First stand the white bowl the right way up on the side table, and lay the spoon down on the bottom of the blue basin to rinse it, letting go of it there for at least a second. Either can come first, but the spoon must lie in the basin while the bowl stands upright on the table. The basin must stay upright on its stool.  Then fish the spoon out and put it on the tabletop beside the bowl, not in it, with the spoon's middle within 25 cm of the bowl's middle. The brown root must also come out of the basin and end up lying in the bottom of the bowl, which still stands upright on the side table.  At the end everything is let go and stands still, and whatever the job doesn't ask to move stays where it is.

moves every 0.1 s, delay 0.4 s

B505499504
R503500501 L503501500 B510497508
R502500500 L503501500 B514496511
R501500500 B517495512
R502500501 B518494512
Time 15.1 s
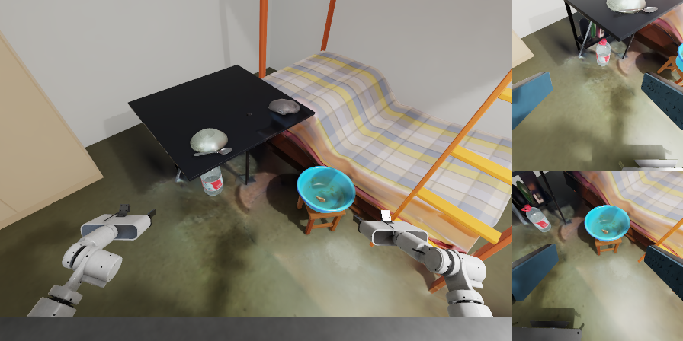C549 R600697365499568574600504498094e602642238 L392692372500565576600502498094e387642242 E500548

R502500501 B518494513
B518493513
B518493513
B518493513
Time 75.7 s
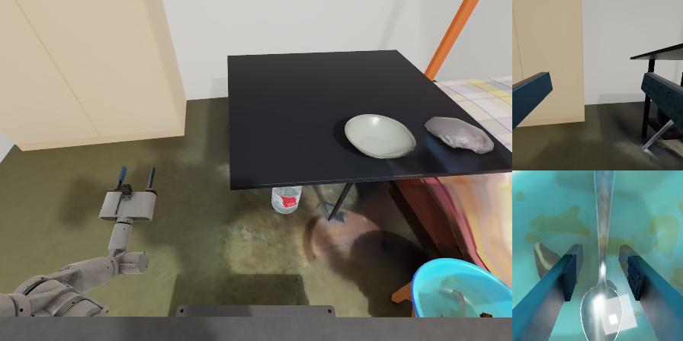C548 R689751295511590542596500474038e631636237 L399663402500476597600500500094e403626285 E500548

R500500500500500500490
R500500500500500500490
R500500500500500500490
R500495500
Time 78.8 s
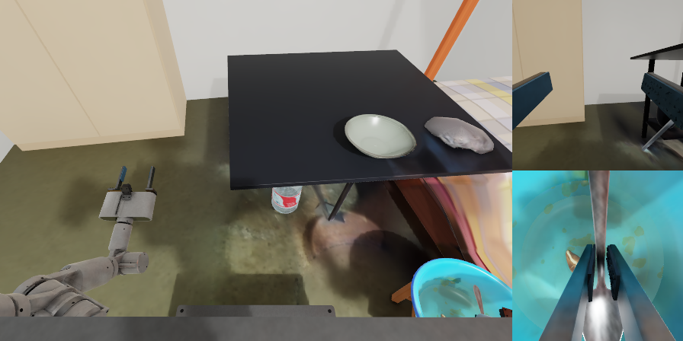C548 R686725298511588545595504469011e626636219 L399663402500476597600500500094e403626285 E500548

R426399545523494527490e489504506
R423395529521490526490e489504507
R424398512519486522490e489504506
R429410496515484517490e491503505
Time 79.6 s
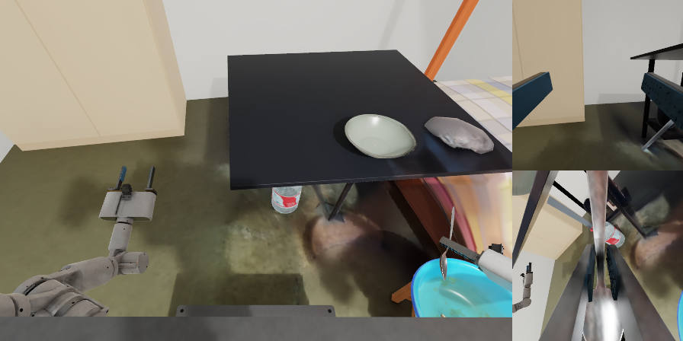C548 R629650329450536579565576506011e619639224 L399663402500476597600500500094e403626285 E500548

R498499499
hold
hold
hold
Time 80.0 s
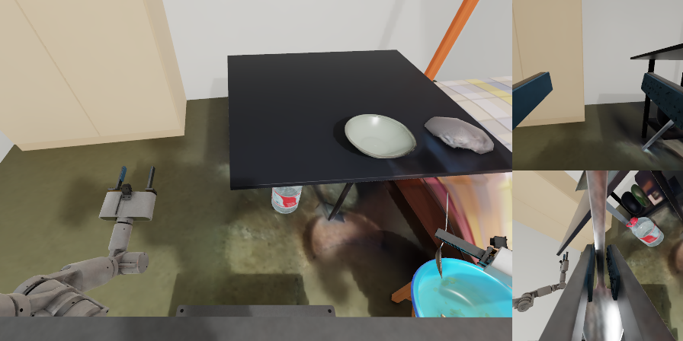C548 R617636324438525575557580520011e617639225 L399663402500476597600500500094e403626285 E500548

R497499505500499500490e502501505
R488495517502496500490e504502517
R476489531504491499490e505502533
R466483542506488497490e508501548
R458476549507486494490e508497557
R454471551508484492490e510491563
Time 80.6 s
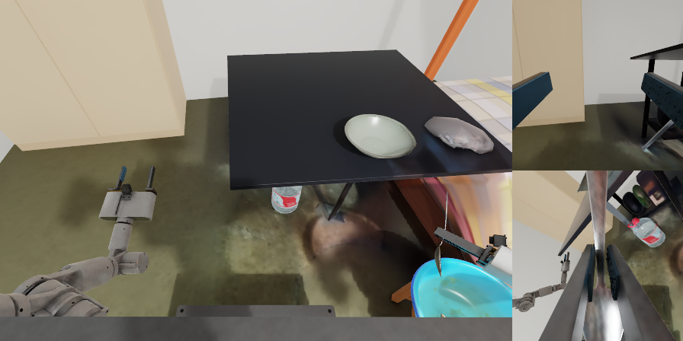C548 R614635327436524573556580522011e618639230 L399663402500476597600500500094e403626285 E500548

R454468548509484489490e512485565
R457467543509485487490e512479563
R463469538508487485490e512475558
R471472532508489484490e511473551
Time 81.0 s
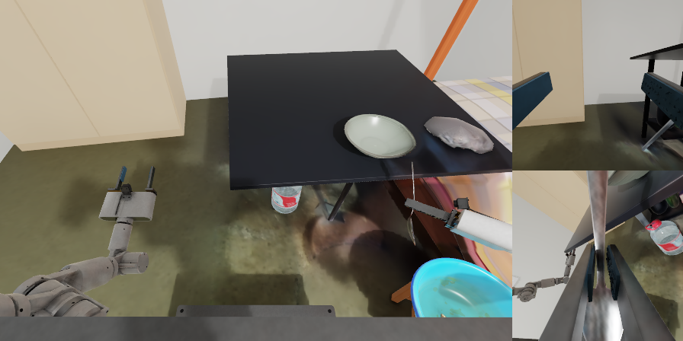C548 R596626347424523560555573542011e621637251 L399663402500476597600500500094e403626285 E500548

R479476525507492486490e510475541
R486482518505495489490e507480528
R492490510504497493490e504488516
R497496504502499498490e501496505
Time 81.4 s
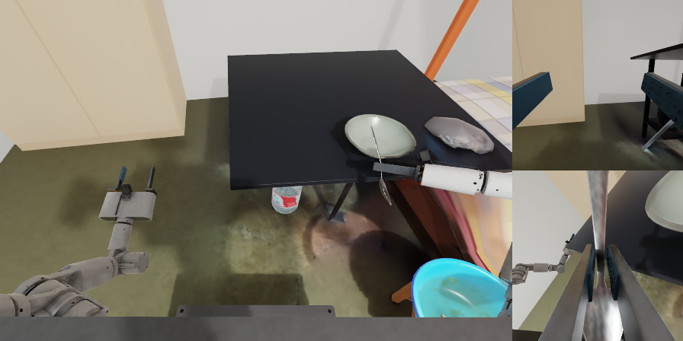C548 R580612364419533548558554561011e626629275 L399663402500476597600500500094e402626285 E500548

hold
hold
hold
hold
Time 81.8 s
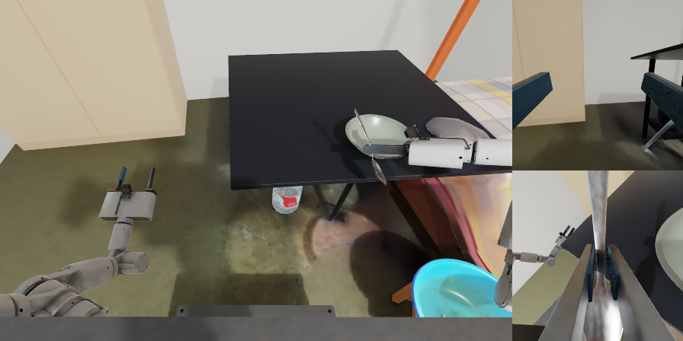C548 R576608368420540546560544567011e628622285 L399663402500477597600500500094e403626285 E500548

R497501504499500500490e498498504
R488504514496500499490e493493513
R476507526492500498490e486485524
R464511534490499496490e480477534
R455515536489499491490e475469539
R452518535489499485490e472461541
R456519532491499480490e471453540
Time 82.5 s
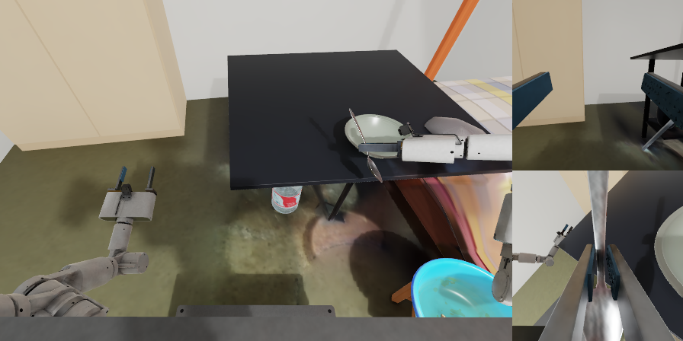C548 R571610374421544543561547563011e625617291 L399663402500477597600500500094e403626285 E500548

R468519528494500475490e471449536
R484515526498501472490e473448530
R500509526501503471490e476449523
R511501524503503474490e480455517
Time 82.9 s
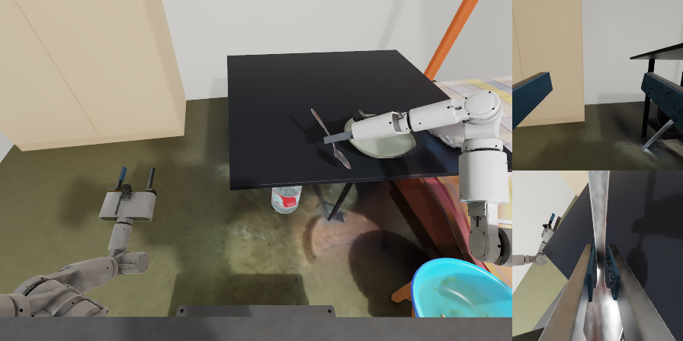C548 R552619389433566533570543556011e614602306 L399663402500477597600500500094e402626285 E500548

R516495520504503479490e485465511
R512495512503502487490e491480505
R504497504501501495490e497493502
hold
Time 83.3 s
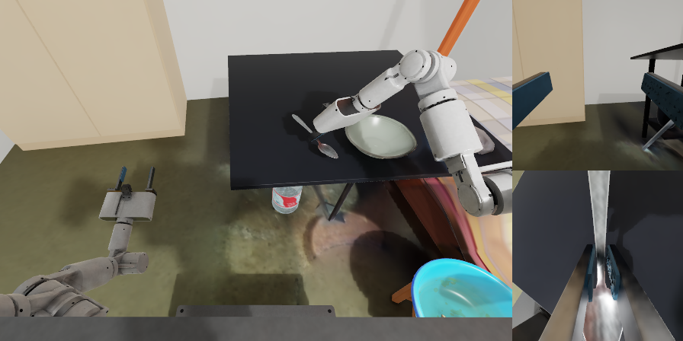C548 R550624400467588534584511554011e604584317 L399663402500477597600500500094e402626285 E500548

hold
hold
hold
R500507500
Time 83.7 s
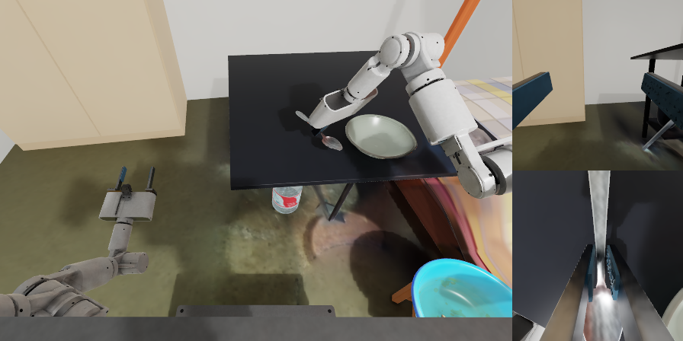C548 R553622403478590537586500552011e601577319 L399663402500477597600500500094e402626285 E500548

R500513500
R500514500
R500514501
R500514501
R499514500500499501490
R500513500
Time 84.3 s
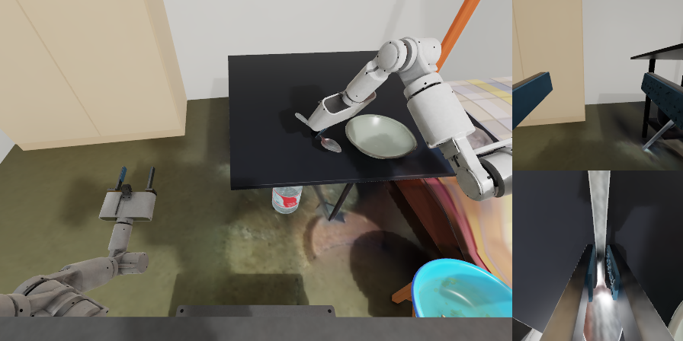C548 R552626403478590537586500552011e601578318 L399663402500477597600500500094e402626285 E500548

R500511500
R500509500
R500505500500500500540
R500502500500500500540
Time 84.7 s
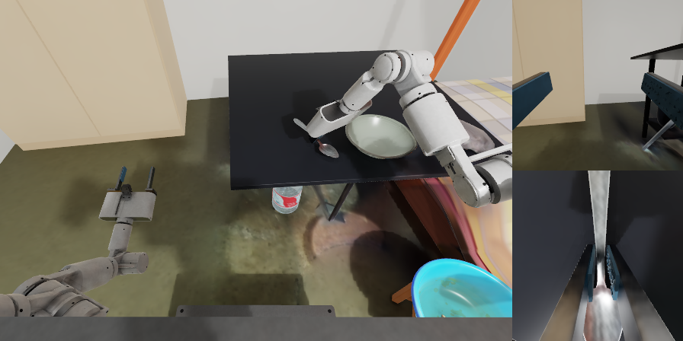C548 R552632404477590537585500552011e601581317 L399663402500477597600500500094e402626285 E500548

R500500500500500500539
R499500499500500500526
R500500500500500500512
R500500500
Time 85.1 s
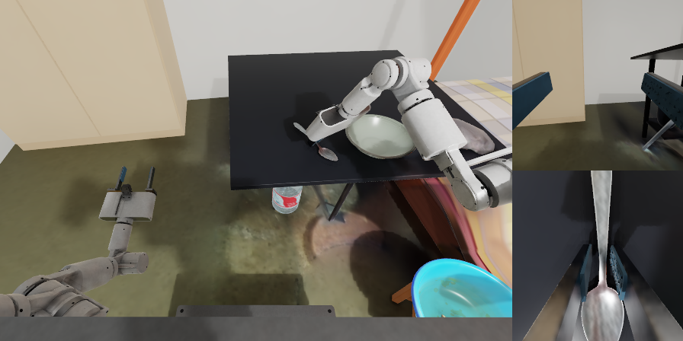C548 R552634404477590537585501552032e601583317 L399663402500477597600500500094e403626285 E500548

hold
hold
R500495500
R500489500
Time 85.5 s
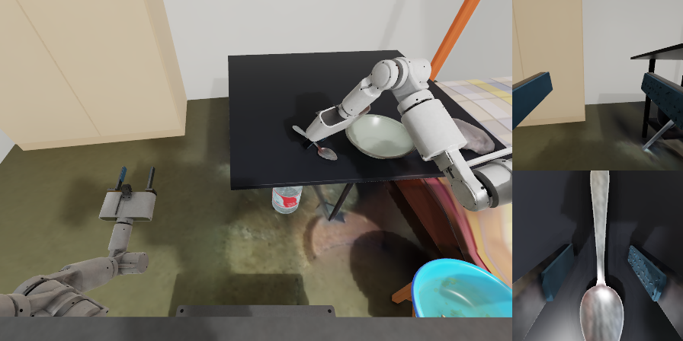C548 R552634403477590537585501552058e601583317 L399663402500477597600500500094e402626285 E500548

R500487500
R500487500
R500487500
R500488500
R500487500
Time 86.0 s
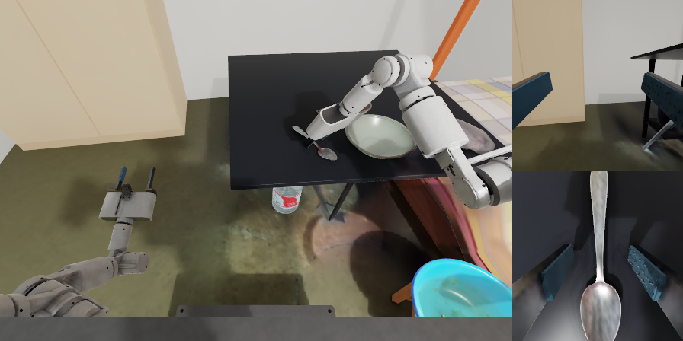C548 R553631403477590537585500552058e601581317 L399663402500477597600500500094e402626285 E500548

R499486500
R499487500
R500494500
hold
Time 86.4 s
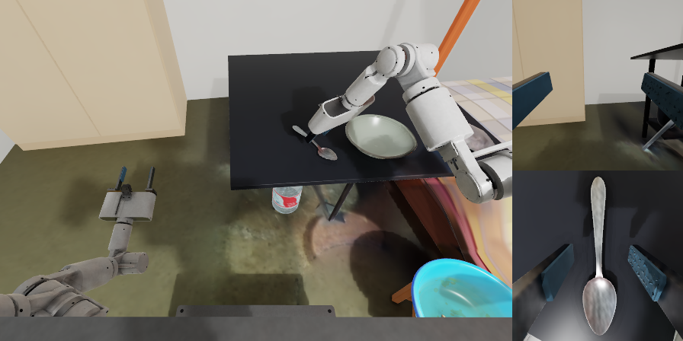C548 R553626403478590537585500552058e601578318 L399663402500477597600500500094e403626285 E500548

hold
hold
R505497501501500499500e504499500
R518489504503500498500e515496501
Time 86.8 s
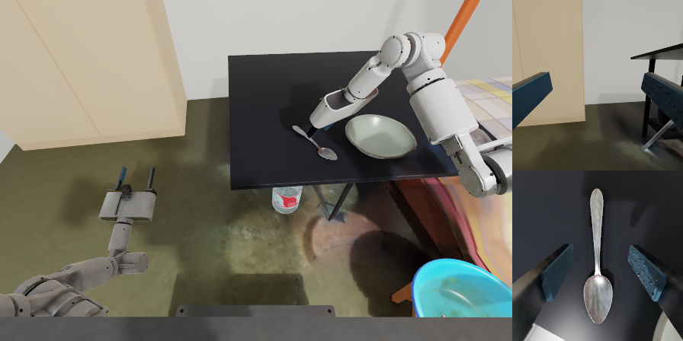C548 R553623404478590537585500552058e602576319 L399663402500477597600500500094e402626285 E500548

R535479507506500496500e530492501
R549473505507500494500e544488499
R560471497507500492500e554483495
R568475487505499490500e562480489
R573483475502498488500e566476482
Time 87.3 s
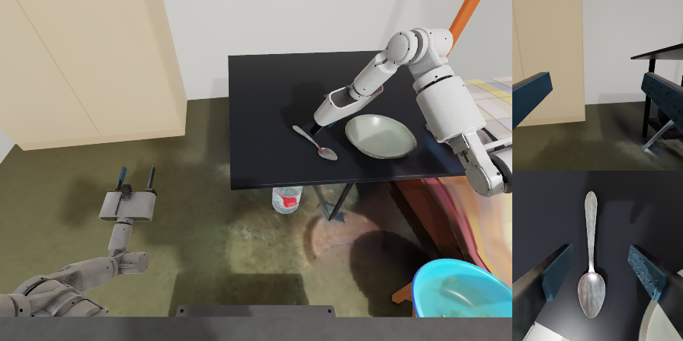C548 R560617405480589541585495552058e610574319 L399663402500477597600500500094e402626285 E500548

R575491461499498488500e568475474
R574501448495498489500e566476466
R571511438492500490500e561478460
R565516431490501491500e553481457
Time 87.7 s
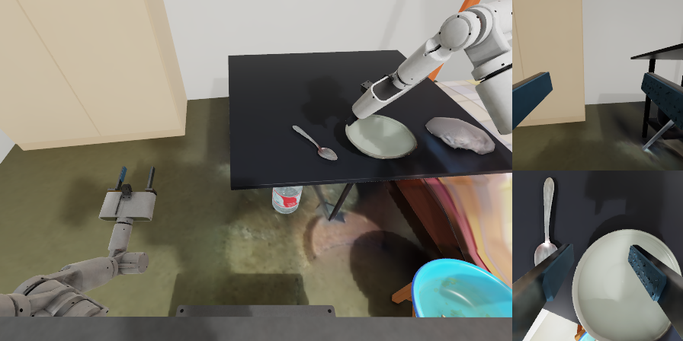C548 R588607399492588547582479553058e633566313 L399663402500477597600500500094e403626285 E500548

R555518430489501493500e544484458
R543518437489501496500e534488462
R531514450491501497500e523492471
R517508470495501498500e513496483
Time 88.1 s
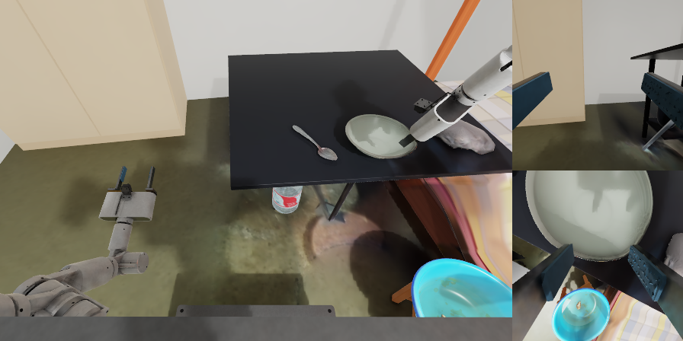C548 R618611373505593537577473557058e658557299 L399663402500477597600500500094e403626285 E500548

R506503489e504498494
R501501498
hold
hold
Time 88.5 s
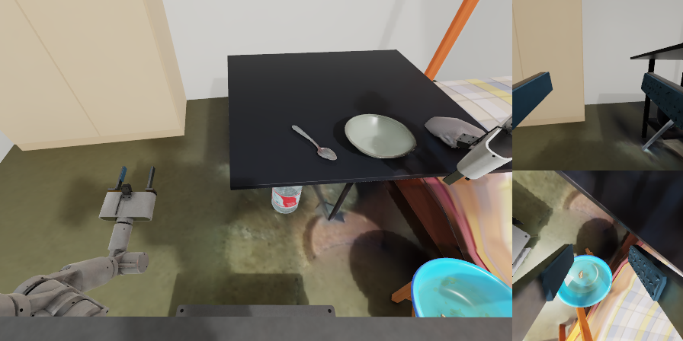C548 R633616351511596525577476559058e670552287 L399663402500477597600500500094e403626285 E500548

hold
R500502500499500501500e500502500
R497508501499499502500e500505500
R494516501498498503500e500510500
R493523501497498505500e500516501
R491530501496498507500e500521499
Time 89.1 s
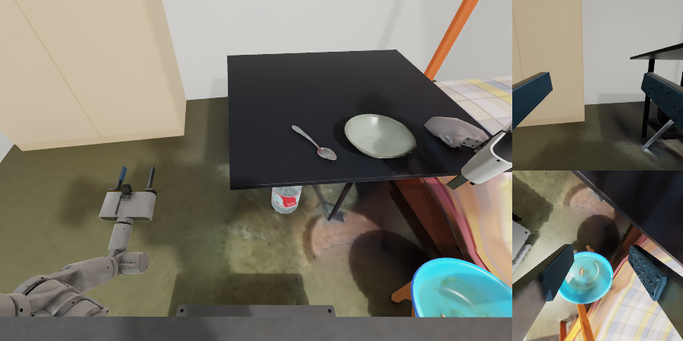C548 R632617351510597524577477560058e671553286 L399663402500477597600500500094e403626285 E500548

R491537500495498508500e500525498
R491543499495498509500e500528496
R492549497495499509500e501531493
R495553494495500509500e501533490
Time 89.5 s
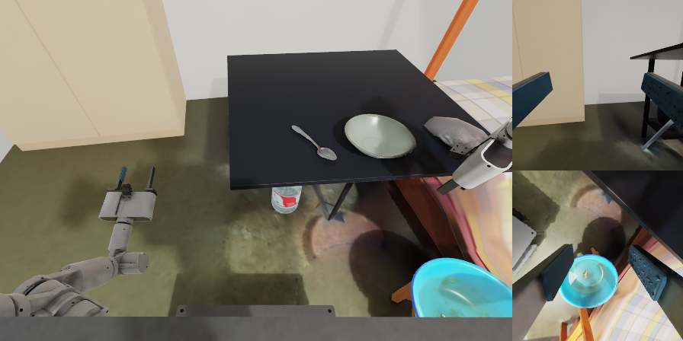C548 R628626352503598520576485563058e671559286 L399663402500477597600500500094e403626285 E500548

R498556491496500509500e501534487
R503559488496501509500e501534483
R508562484496502508500e501534481
R513564480496503506500e501532477
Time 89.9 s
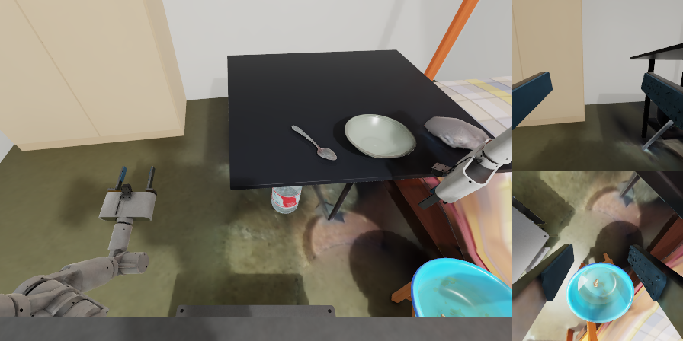C548 R625646351489598514575500566058e671571283 L399663402500477597600500500094e403626285 E500548

R519566474496504504500e501531474
R524564470497505503500e501528471
R529564464497505502500e502525468
R534561458497505500500e502521467
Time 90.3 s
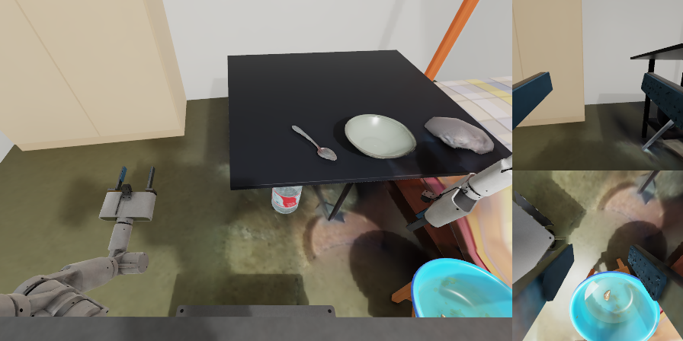C548 R627672345477597509576512564058e671585275 L399663402500477597600500500094e403626285 E500548

R538557454498505498500e502518467
R541552452498504496500e501515467
R542548448497504495500e501512470
R541540449497503495500e501508472
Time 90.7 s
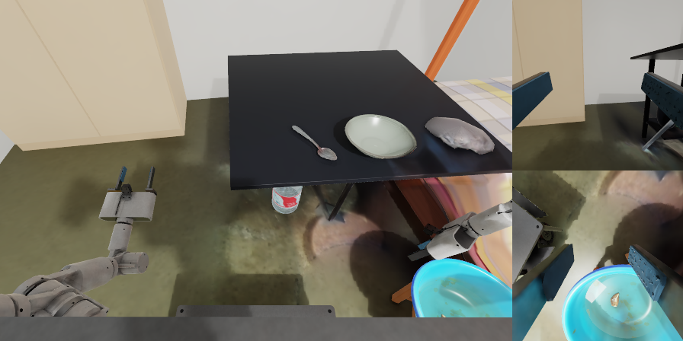C548 R639698331475596507580517558058e672596263 L399663402500476597600500500094e403626285 E500548

R540533450497502495500e501506474
R537528453497502495500e501504477
R533522458497502495500e500503480
R527516467498501495500e500502484
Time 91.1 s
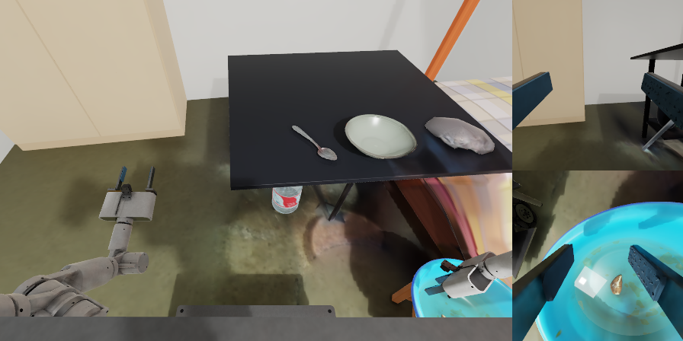C548 R656718310481598506584513553058e672601249 L399663402500476597600500500094e403626285 E500548

R520511475498500496500e501500489
R512506485e501500494
R505502494e500500497
R502500498
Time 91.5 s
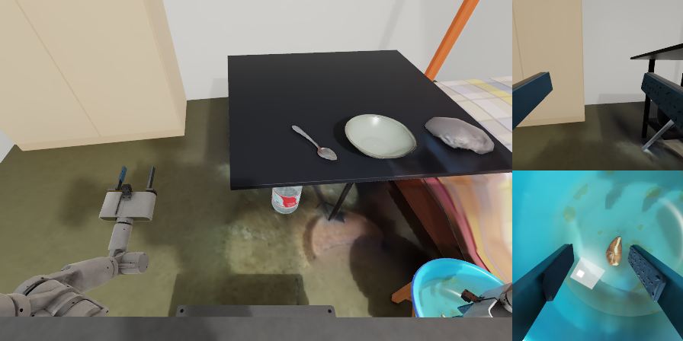C548 R670728293488599503586508551058e673603241 L399663402500476597600500500094e403626285 E500548

hold
hold
hold
hold
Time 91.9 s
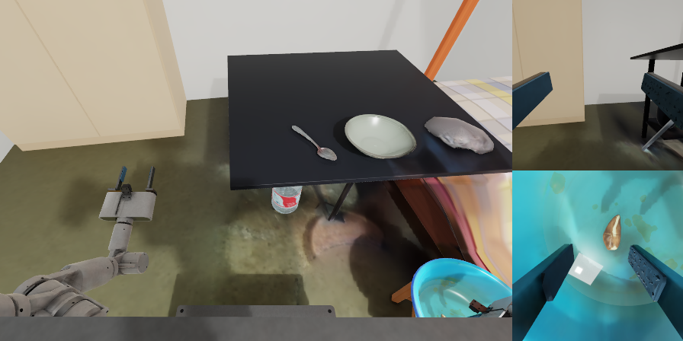C548 R673729290490600502586507551058e673603239 L399663402500476597600500500094e403626285 E500548

hold
R501506501500501499500
R502512503500502498500
R502513505499502498500
R501513505499503498500
R501513505500503498500
R501512505499502498500
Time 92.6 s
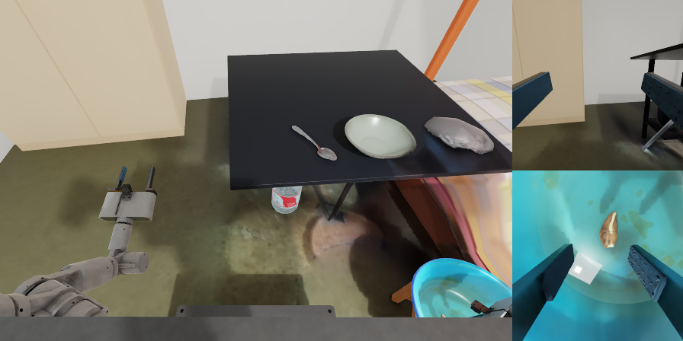C548 R675731290492600502587506549058e672604240 L399663402500476597600500500094e403626285 E500548

R501512504499502498500
R501513505500502498500
R501513504499502499500
R501512504499502499500
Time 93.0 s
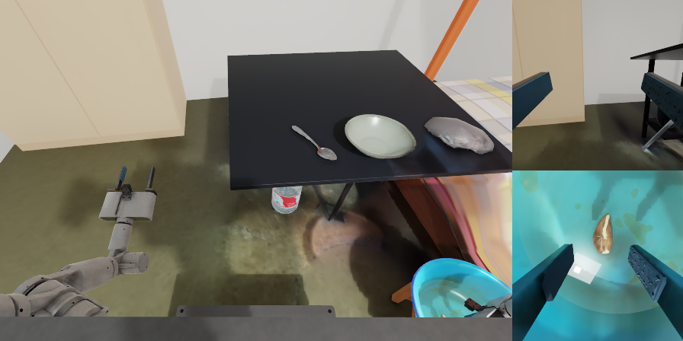C548 R676737293496600501589503546058e667610243 L399663402500476597600500500094e403626285 E500548

R500513504
R500513502500501499500
R500513502
R500514502
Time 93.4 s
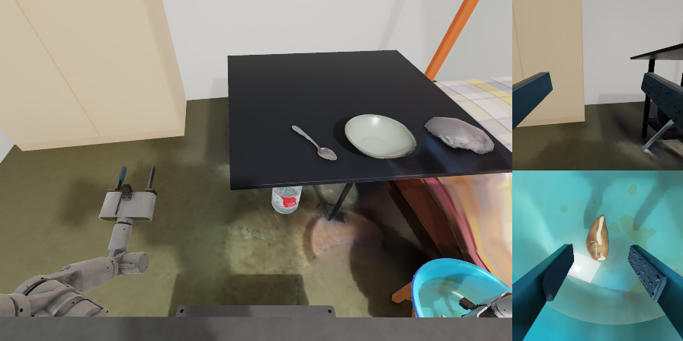C548 R677742294498600500590502543058e663614247 L399663402500476597600500500094e403626285 E500548

R499513502
R498510501
R499509501
R500505501500500500460
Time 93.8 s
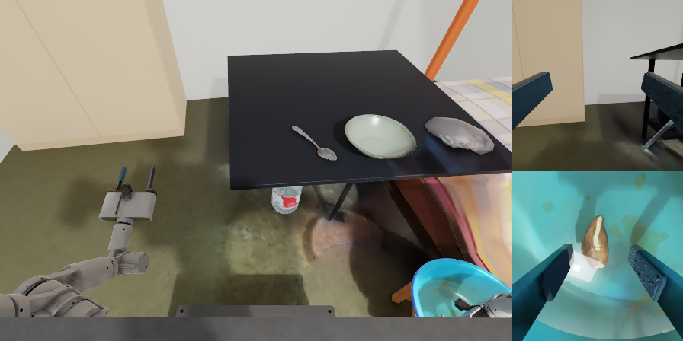C548 R677748294500600499590501543058e658618252 L399663402500476597600500500094e403626285 E500548

R499501501500501500460
R500500500500500500460
R500500500500500500467
R500501500500500500468
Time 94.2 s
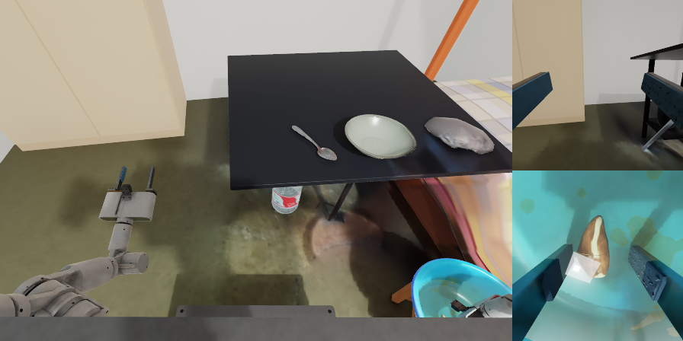C548 R677752294499600499591501542047e654620255 L399663402500476597600500500094e403626285 E500548

R500501500500500500468
R500500500500500500468
R499494500
R500489500
